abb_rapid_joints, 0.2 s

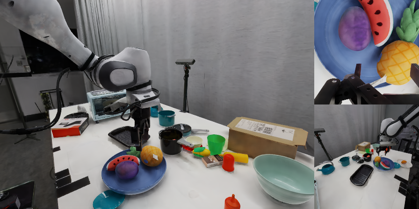R joints -4 17 4 -119 -1 135 48, 582 5 124, -2 2 -100, 74 68 0, 75. Camera 353 -469 440, 52 80 -29, 83 -56 -5
MoveAbsJ [-3.7,17.1,4.0,-118.6,-0.8,135.2,48.5], vmax, fine, tool0;
g_MoveTo 75.4;

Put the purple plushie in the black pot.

MoveAbsJ [-5.1,7.9,5.0,-133.9,-2.0,142.2,36.7], vmax, fine, tool0;
g_MoveTo 75.8;
